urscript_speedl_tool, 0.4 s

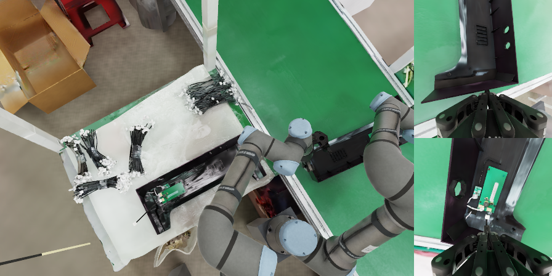R 843 1390 399, 12 99 6, -63 3 77, 4. L 409 1382 207, 30 91 -28, 31 -37 -87, 0. Camera 1421, 0 97 23, 100 0 0

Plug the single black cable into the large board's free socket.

speedl(in_tool([0.006, 0.002, -0.002, 0.00, 0.00, 0.00]), a=5) # right
rq_move(254) # right
speedl(in_tool([0.000, 0.000, 0.000, 0.00, 0.00, 0.00]), a=5) # left
rq_move(255) # left
